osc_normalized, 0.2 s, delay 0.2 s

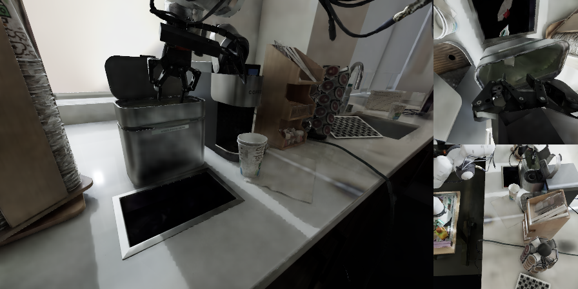R 775 294 222, 21 13 -97, 20 96 17, 60. Camera 277 484 320, 73 -54 -42, -57 -82 5

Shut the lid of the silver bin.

[0.098, -0.036, 0.247, -0.117, -0.224, 0.198, 1.00]
